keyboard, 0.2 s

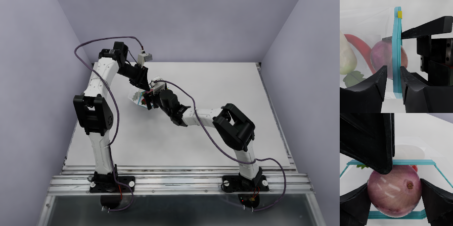R -96 728 532, -59 21 78, 80 0 60, 75. L -113 671 540, 73 68 12, 53 -44 -72, 22. Camera 856, 0 86 50, 100 0 0

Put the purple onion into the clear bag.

R> x5 L> x5
